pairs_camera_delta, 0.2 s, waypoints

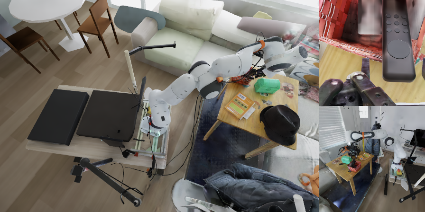R 667 -214 1082, -14 16 98, 99 4 13, 57. Camera 1499, 0 -48 -88

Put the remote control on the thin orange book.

position x=+4 y=+5 z=+11 rotation rx=-1.3 ry=+1.1 rz=-0.6 grip=-1
